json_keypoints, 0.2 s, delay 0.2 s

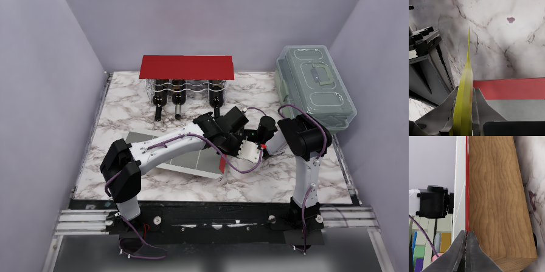R 297 -39 73, 10 99 -4, 21 -6 -98, 2. L 228 -70 143, 5 -54 -84, -88 37 -29, 7. Camera -110 43 852, 49 -1 -87, -1 -100 0
{"right": {"points": [284.4, -157.9, 78.7, 294.4, -37.9, 84.3, 299.1, -39.4, 62.6]}, "left": {"points": [222.1, -4.6, 243.4, 216.0, -64.7, 138.9, 240.0, -74.8, 146.8]}}

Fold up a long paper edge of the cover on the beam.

{"right": {"points": [284.3, -157.9, 78.8, 294.7, -38.0, 83.2, 298.8, -39.3, 63.7]}, "left": {"points": [162.4, 7.6, 230.6, 155.0, -50.9, 125.5, 172.9, -58.4, 130.4]}}
